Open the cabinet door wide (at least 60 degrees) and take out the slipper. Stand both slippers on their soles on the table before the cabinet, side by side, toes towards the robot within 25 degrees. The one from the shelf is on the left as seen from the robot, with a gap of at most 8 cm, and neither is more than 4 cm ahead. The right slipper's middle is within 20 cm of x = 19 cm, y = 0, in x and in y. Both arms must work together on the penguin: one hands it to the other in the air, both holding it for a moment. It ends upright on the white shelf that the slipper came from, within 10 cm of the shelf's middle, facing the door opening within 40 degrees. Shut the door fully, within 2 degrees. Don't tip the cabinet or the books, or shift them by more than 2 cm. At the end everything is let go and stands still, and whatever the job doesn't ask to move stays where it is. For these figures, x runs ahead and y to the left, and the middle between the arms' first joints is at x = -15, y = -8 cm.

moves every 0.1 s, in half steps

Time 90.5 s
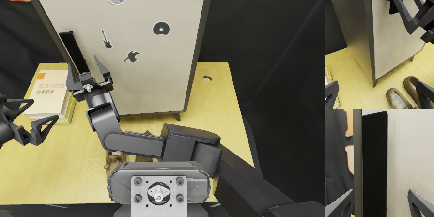C559 R441601343460465585590500543066e530636298 L415621317548537579585500448099e357562223

R494516450498492500500
R503518453e507510493
R502520449498494500500e509510493
R496516462498492498500
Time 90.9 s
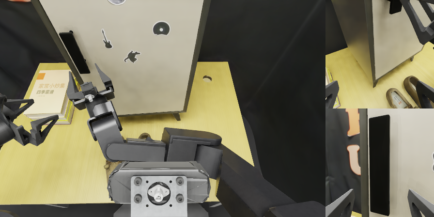C559 R443603338460465585590500543066e531636297 L415621317548537579585500448099e357562223

R498512466500494500500
R500514466
R498520466498494498500
R498518468496494498500
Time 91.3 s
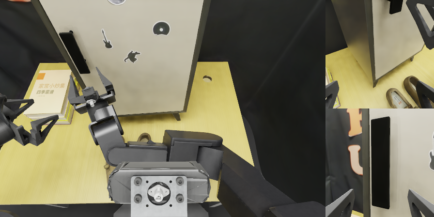C559 R444604335460465584590500543066e532637297 L415621317548537579585500448099e357562223

R500514468
R500514466498494500500
R496516468498494498500
R495514474
